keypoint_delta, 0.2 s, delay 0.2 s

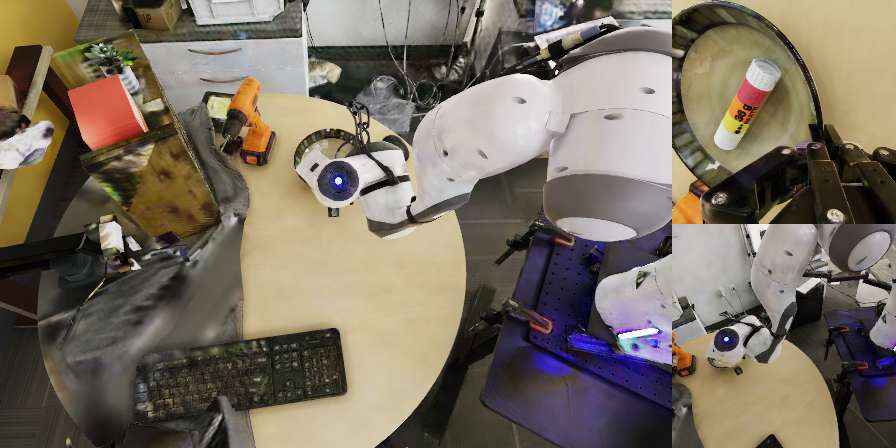R -10 861 535, -4 87 49, 3 49 -87, 9. Camera 915, 0 89 46, 100 0 0

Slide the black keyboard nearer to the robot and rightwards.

R500507499502481533507516473
